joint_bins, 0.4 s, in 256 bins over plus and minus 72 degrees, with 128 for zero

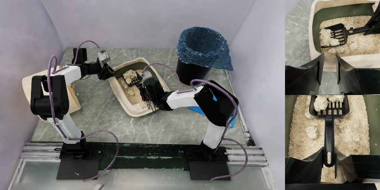R joints 49 103 49 22 16 10, 329 9 50, 74 42 -53, 50 -87 0, 22. L joints 1 98 61 -8 58 44, 405 179 134, 40 -84 -36, -91 -41 -5, 26. Camera -196 20 848, 54 -1 -84, 1 -100 2

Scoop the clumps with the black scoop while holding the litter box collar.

131 111 118 125 133 127 0 128 128 128 128 128 128 78
